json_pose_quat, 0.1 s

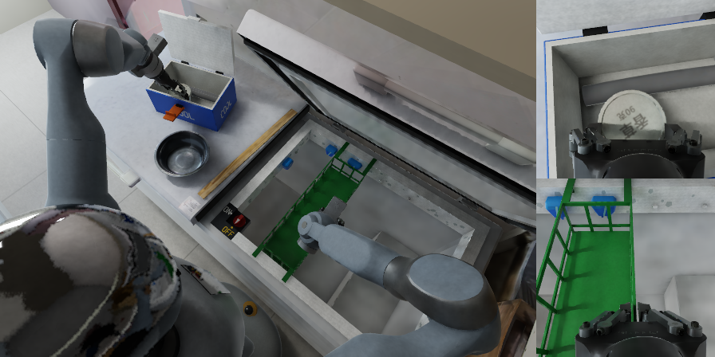R 549 -77 -71, 58 2 -82, 2 -100 0, 10. L 510 650 67, 34 6 -94, 16 -99 -1, 80. Camera 117 -136 883, 36 31 -88, 65 -76 0
{"right": {"position": [0.549, -0.077, -0.071], "rotation": [0.005, -0.953, -0.011, -0.302], "gripper": 0.010}, "left": {"position": [0.510, 0.650, 0.067], "rotation": [0.017, -0.982, -0.076, -0.174], "gripper": 0.080}}

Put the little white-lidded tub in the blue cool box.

{"right": {"position": [0.549, -0.078, -0.071], "rotation": [0.004, -0.953, -0.012, -0.302], "gripper": 0.000}, "left": {"position": [0.511, 0.650, 0.063], "rotation": [0.012, -0.982, -0.075, -0.172], "gripper": 0.097}}
